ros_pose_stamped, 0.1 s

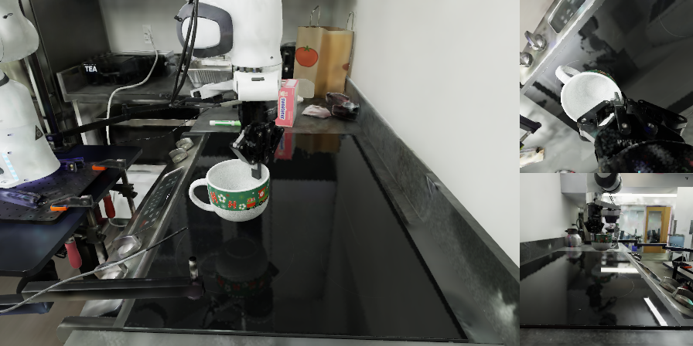R 629 -165 119, 1 1 -100, 66 76 1, 5. Camera 661 -770 445, -4 88 -48, 100 5 0
pose: {position: {x: 0.6288, y: -0.1653, z: 0.1193}, orientation: {x: 0.350, y: 0.937, z: 0.007, w: 0.001}}
gripper: {position: 0.0054}

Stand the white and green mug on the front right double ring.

pose: {position: {x: 0.6360, y: -0.2088, z: 0.1120}, orientation: {x: 0.382, y: 0.924, z: 0.004, w: 0.002}}
gripper: {position: 0.0001}
